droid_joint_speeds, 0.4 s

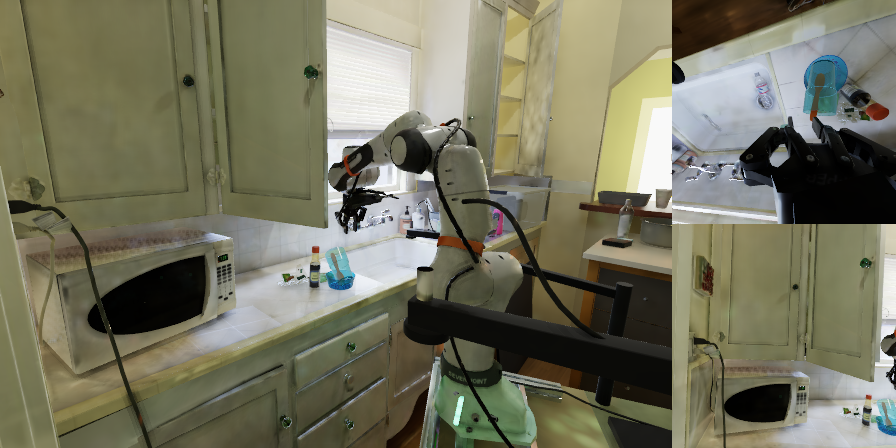R joints -41 13 -5 -101 -4 128 -4, 475 -501 223, 11 -23 -97, 63 76 -12, 40. Camera 8 795 549, 37 -90 -21, -93 -38 0

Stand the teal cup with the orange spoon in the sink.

[-0.04, 0.26, 0.01, 0.30, 0.08, -0.11, 0.01, 0.54]
